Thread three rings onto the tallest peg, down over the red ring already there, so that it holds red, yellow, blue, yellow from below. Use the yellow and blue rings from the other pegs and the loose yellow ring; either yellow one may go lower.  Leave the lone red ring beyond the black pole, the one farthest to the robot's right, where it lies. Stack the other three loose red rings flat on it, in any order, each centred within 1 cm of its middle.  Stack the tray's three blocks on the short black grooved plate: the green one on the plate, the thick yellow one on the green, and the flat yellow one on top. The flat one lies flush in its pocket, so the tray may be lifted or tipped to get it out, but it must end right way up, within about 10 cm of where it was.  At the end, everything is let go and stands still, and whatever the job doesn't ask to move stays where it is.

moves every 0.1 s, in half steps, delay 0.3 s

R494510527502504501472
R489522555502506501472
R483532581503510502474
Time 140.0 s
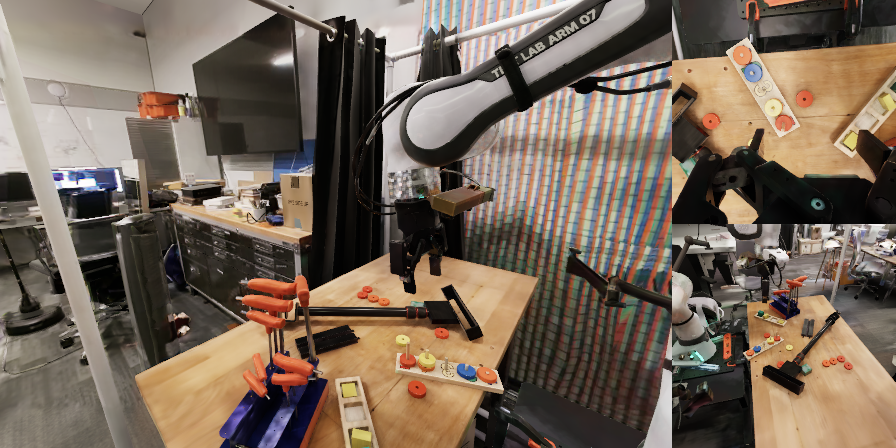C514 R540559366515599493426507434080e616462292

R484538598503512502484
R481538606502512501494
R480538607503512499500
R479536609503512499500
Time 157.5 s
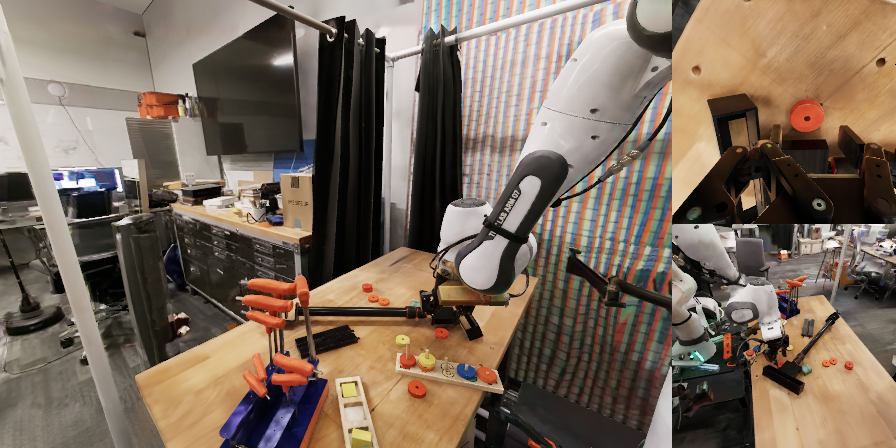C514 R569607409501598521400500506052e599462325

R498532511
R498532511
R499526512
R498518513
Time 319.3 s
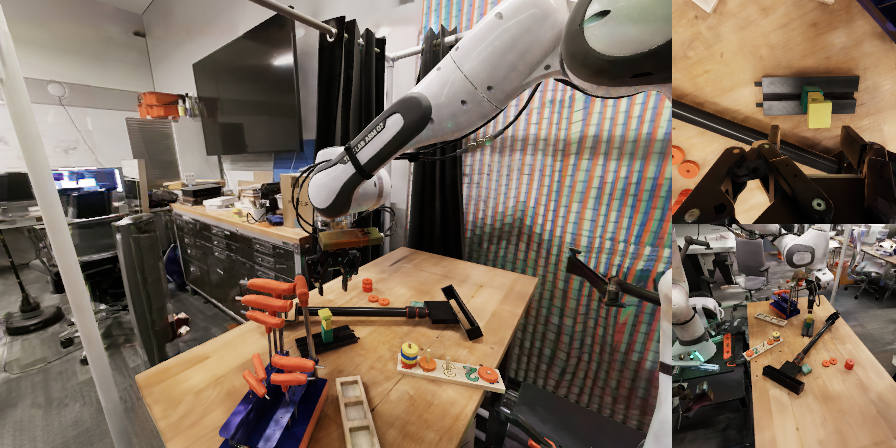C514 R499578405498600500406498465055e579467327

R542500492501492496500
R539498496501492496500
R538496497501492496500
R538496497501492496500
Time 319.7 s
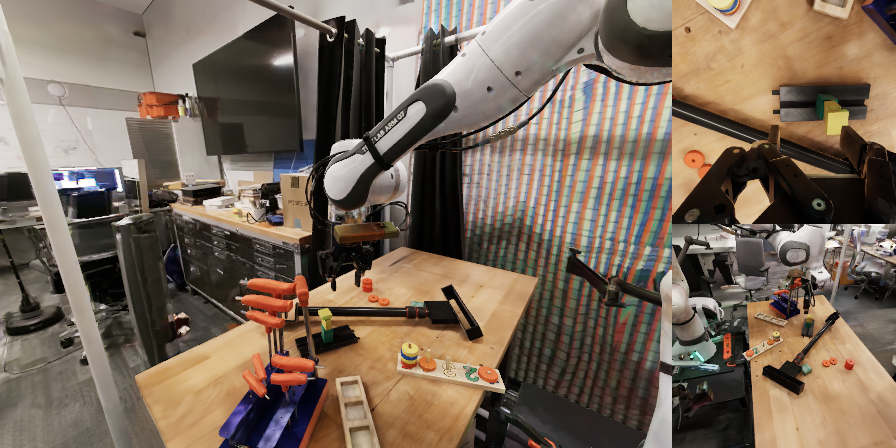C514 R505577404498600499406498465055e584465325

R536496498501492496500
R528498498501492496500
R523500499501492496500
R520500499501492496500
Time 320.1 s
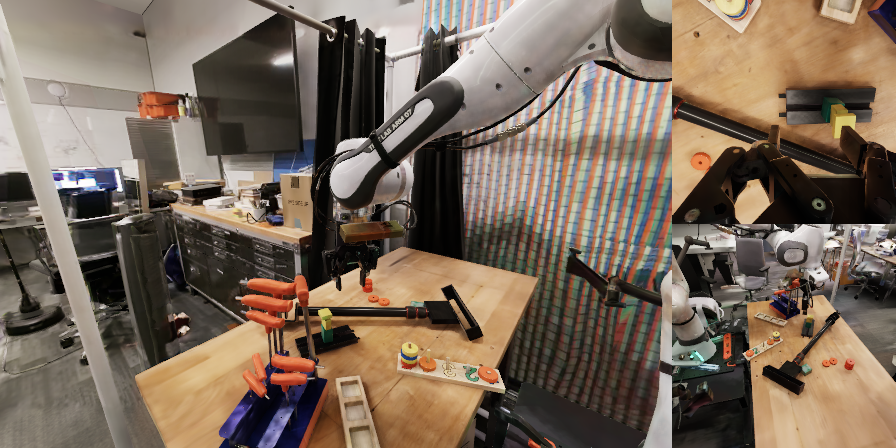C514 R508577404498600499406498465055e586464324

R518502498501492496500
R517502500501494496500
R516500499501494496500
R510498500
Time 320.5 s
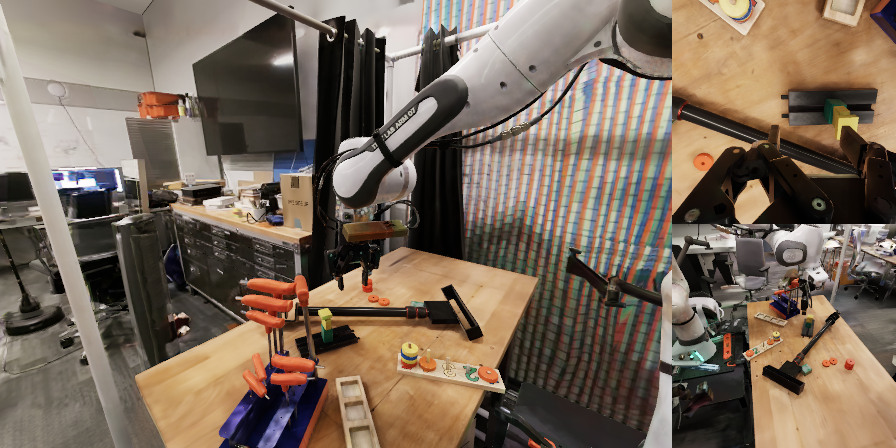C514 R508576403499600499407499464055e587464323

R506498499
hold
hold
hold
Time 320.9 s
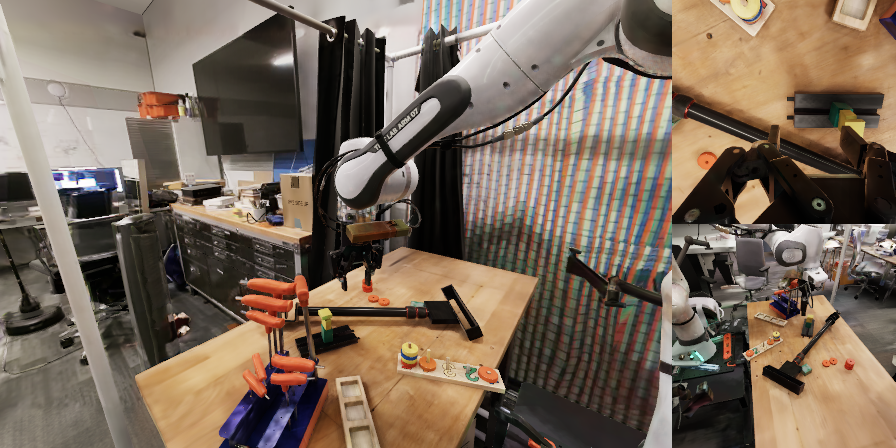C514 R510576403500600500407500462055e587464323

hold
hold
hold
hold
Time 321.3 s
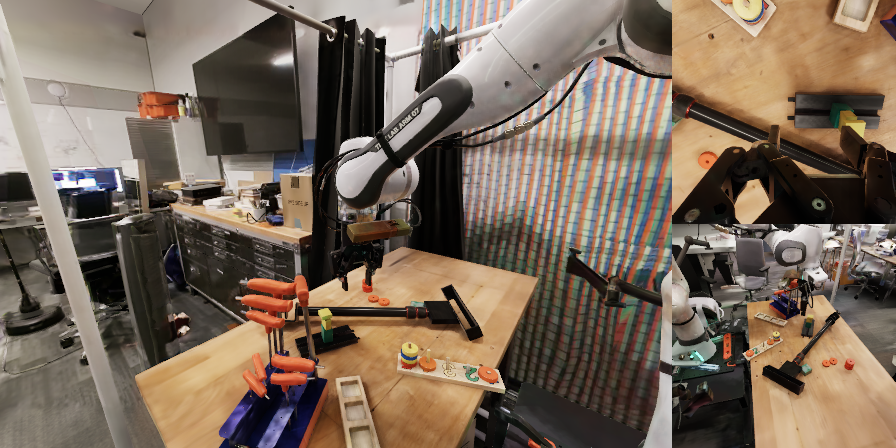C514 R511576403501600500408500462055e587463323

hold
hold
hold
hold
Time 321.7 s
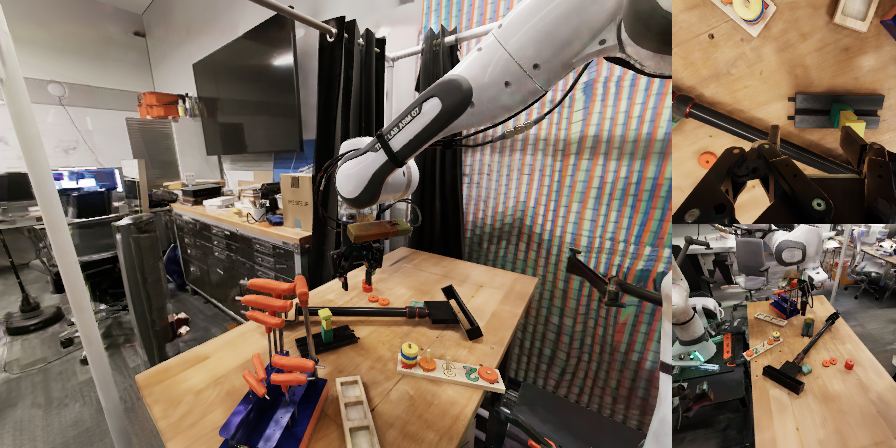C514 R511576403501600500408500462055e587463323

hold
hold
hold
hold
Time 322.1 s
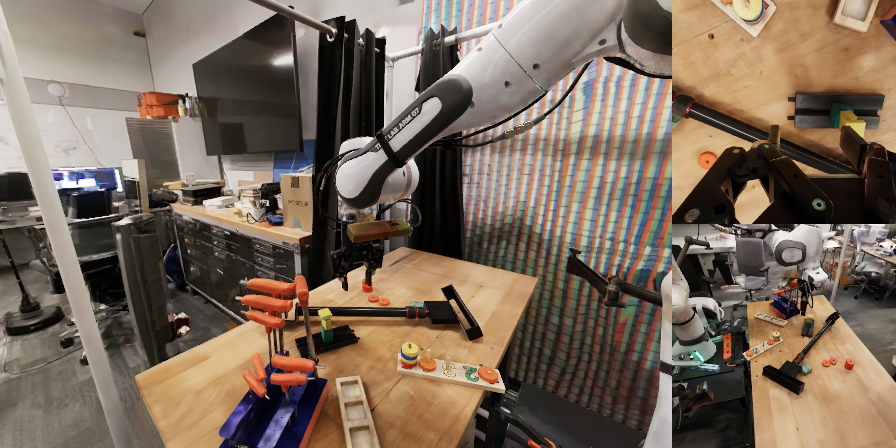C514 R511576403501600500408500462055e587463323

done
